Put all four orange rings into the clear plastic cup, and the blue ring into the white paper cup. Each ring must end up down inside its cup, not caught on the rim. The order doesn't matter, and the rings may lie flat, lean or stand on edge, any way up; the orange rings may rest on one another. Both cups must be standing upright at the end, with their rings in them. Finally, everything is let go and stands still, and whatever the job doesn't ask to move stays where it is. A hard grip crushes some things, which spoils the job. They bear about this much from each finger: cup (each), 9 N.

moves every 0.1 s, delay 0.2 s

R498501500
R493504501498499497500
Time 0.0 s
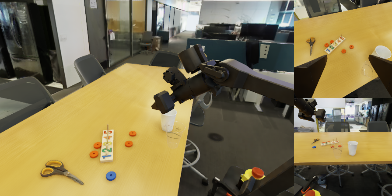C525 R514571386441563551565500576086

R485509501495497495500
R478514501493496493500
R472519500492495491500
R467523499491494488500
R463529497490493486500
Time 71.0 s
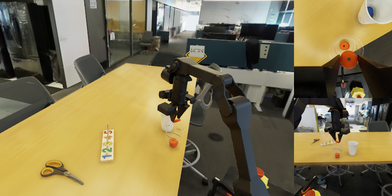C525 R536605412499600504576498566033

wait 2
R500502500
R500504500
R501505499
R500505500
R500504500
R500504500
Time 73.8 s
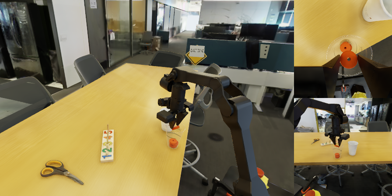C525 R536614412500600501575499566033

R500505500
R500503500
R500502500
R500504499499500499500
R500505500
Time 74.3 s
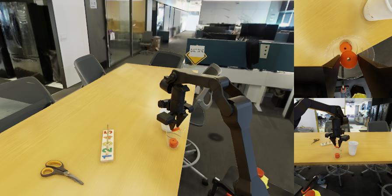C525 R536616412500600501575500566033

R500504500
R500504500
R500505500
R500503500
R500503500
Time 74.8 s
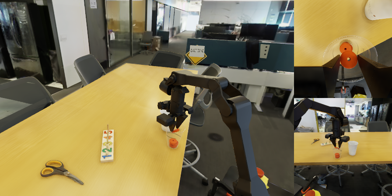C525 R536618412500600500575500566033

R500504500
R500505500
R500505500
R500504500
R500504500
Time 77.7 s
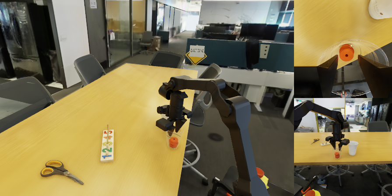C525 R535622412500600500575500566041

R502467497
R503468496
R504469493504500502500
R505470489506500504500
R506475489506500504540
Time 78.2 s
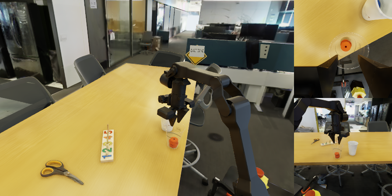C525 R536608410500600500575500566041

R505479490505500503540
R503489494503500501530
R501496498501501500508
hold
hold
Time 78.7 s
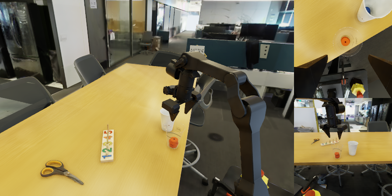C525 R538598407496600508575498566085

hold
hold
hold
hold
hold
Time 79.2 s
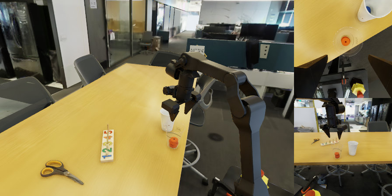C525 R538598406496600508575498566085

hold
hold
hold
hold
hold
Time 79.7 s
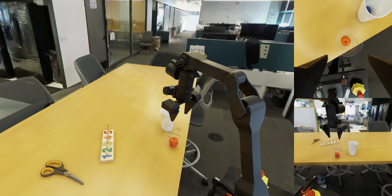C525 R538598406496600508575498566085

hold
hold
hold
hold
hold
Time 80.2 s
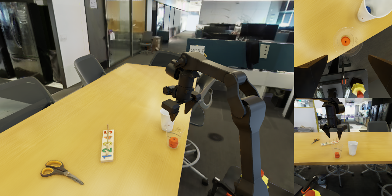C525 R538598406496600508575498566085

done
